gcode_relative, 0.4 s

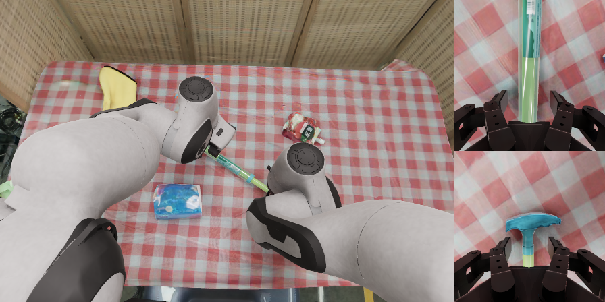R 444 -129 33, 0 1 -100, -88 48 1, 49. L 565 91 32, -1 0 -100, -88 48 1, 56. Camera 263 5 864, 33 2 -94, 11 -99 2

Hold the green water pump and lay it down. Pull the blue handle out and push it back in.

T1 G91 G1 X0.5 Y0.0 Z-5.3 A0.1 B0.1 C0.0 S9.1
T2 G91 G1 X0.2 Y0.4 Z-5.8 A0.0 B-0.3 C-0.1 S15.8
